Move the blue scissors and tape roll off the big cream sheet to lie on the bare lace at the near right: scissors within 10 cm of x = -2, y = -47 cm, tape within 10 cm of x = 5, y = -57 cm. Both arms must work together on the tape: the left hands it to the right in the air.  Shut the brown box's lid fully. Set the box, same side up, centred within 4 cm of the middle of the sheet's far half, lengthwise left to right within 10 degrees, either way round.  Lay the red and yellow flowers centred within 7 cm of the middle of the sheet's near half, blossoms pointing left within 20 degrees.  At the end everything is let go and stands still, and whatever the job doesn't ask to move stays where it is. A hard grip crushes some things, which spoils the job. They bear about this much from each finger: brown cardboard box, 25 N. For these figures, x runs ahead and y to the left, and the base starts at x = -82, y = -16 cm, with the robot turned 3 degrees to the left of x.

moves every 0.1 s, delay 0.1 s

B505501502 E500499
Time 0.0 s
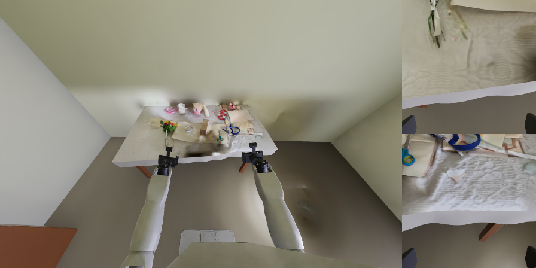C548 R590680364509558581599484500089e581653212 L442689359490564576599517498089e451653209 E500549

B510501504
R502499501 B515502506
B518503507
B519504507
B519504507
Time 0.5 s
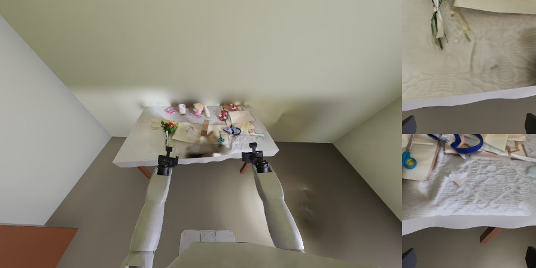C548 R589678367510558581599484499089e577652214 L441687363491564576598517497089e448651213 E500549

B519504507
B519504507
B519504507
B519504507
B519504507
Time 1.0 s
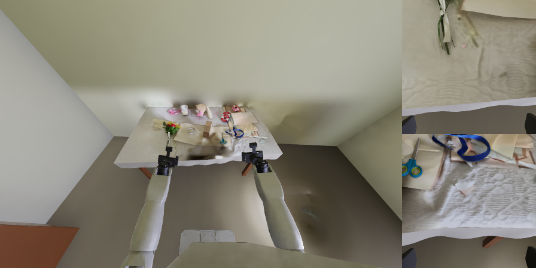C549 R590679358510558581599484499089e579653206 L442688355491564576598517497089e449653204 E500549

B519504507
B520504507
B520504507
B520504507
B519504507
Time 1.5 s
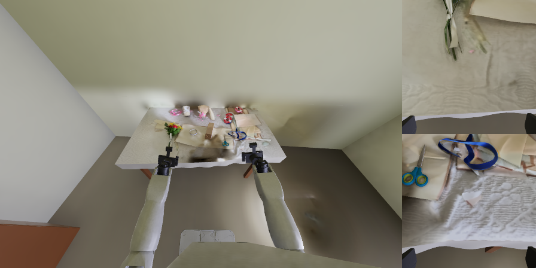C549 R589685369509558581599484500089e579658216 L440694363490564576599517499089e449658213 E500549

B519504507
B519504507
B519504507
B519504507
B519504507
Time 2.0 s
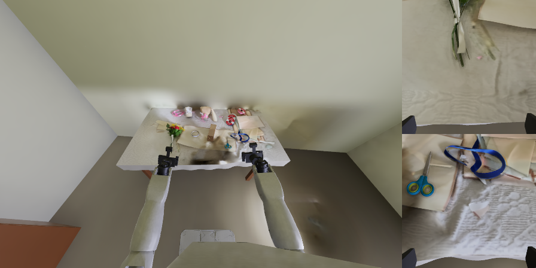C549 R589682361510558581599484499089e578655209 L441691357491564576599517497089e448655207 E500549

B520504507
B520504507
B520504507
B520504507
B519504507
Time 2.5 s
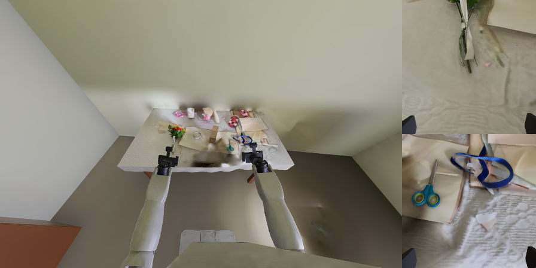C548 R592678366510558581599484500089e581652214 L444687361490564576599517498089e452652211 E500549

B519504507
B519504507
B519504507
B519504507
B519504507
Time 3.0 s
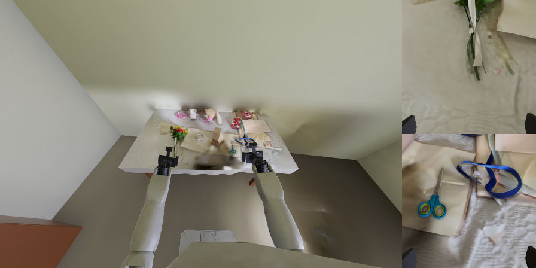C548 R587679369509558581599484500089e577653216 L439688364490564576599517498089e447653214 E500549

B519504507
B520504507
B520504507
B520504507
B520504507
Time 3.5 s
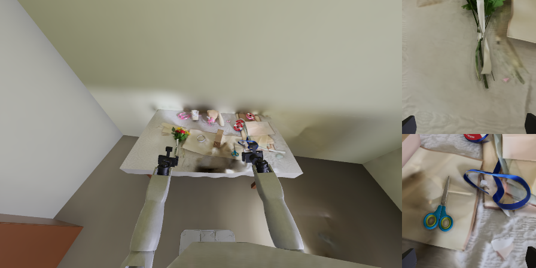C549 R587682367510558581599484500089e577656214 L439691362490564576599517498089e447655212 E500549

B519504507
B519504507
B519504507
B519504507
B519504507
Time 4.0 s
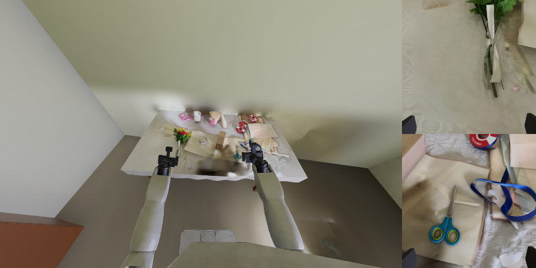C548 R587677362510558581599484499089e576651210 L439686358491564576599517498089e446650208 E500549

B519504507
B519504507
B520504507
B520504507
B520504507
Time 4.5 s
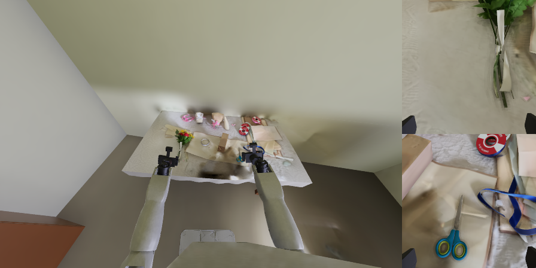C548 R590681365510558581599484500089e579655212 L441690360490564576599517498089e449655210 E500549

B520504507
B519504507
B519504507
B519504507
B519504507
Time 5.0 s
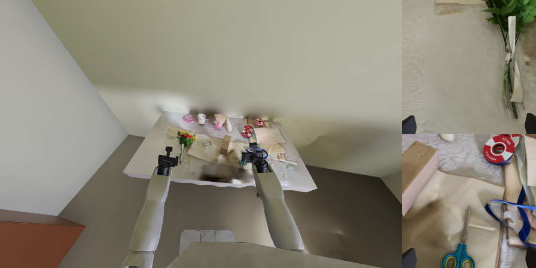C549 R587679364510558581599484500089e576653212 L439688360490564576599517498089e447653210 E500549

B520504507
B520504507
B520504507
B519504507
B519504507
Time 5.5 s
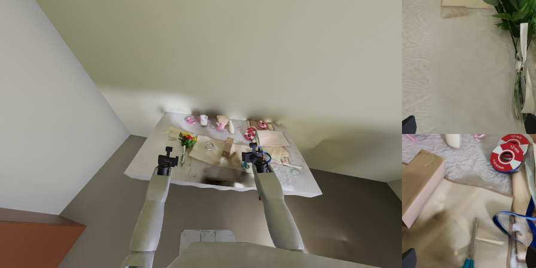C548 R588680367510558581599484500089e578654214 L440689362490564576599517498089e448654212 E500549

B519504507
B519504507
B520503507
B520503507
B520503507
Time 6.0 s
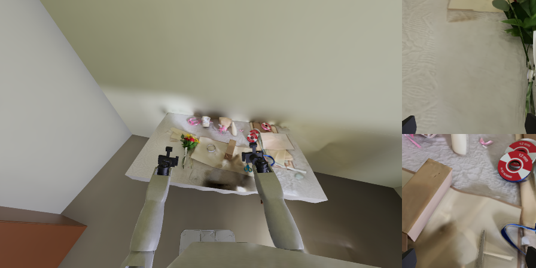C549 R589682364510558581599484499089e578655212 L441691360491564576599517498089e449655210 E500549

B520504507
B519504507
B519504507
B519504507
B519504507
